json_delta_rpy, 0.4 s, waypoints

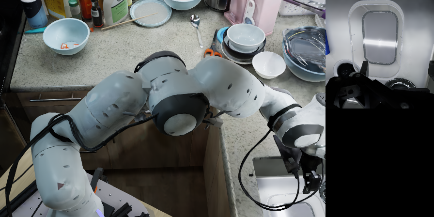R 397 -583 10, -17 -11 -98, 83 52 -20, 88. Camera -286 -434 1137, 53 27 -81, 45 -89 0

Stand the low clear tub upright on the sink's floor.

{"done": true}
